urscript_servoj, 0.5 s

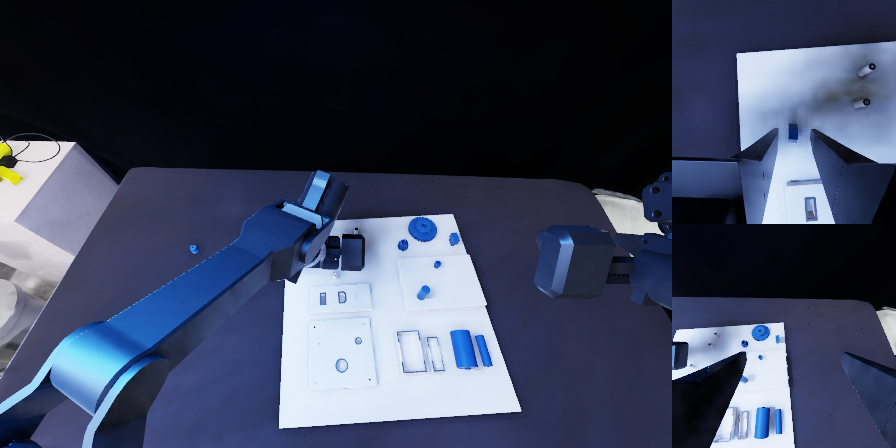R joints -1 70 73 -45 -1 0, 350 -253 269, 74 0 -67, -1 -100 -1, 86. L joints -25 118 88 -37 -10 -22, 443 73 50, 41 -1 -91, -3 -100 0, 29. Camera 186 22 548, 55 2 -84, 1 -100 -1
servoj([-0.0169, 1.2218, 1.2726, -0.7836, -0.0163, 0.0065]) # right
rq_move(0) # right
servoj([-0.4408, 2.0631, 1.5285, -0.6471, -0.1683, -0.3763]) # left
rq_move(170) # left

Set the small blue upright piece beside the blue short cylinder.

servoj([-0.4427, 2.0850, 1.4863, -0.5836, -0.1685, -0.3886]) # left
rq_move(175) # left
